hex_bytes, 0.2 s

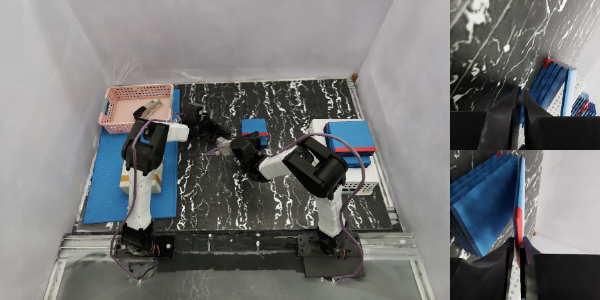R 71 878 599, -1 38 92, -1 -92 38, 8. L -41 943 662, 61 63 48, 45 -77 44, 0. Camera 960, -4 85 52, 100 5 0

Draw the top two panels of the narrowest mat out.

80D91F739800803802FFF7FA8008458127FD7FEFFF
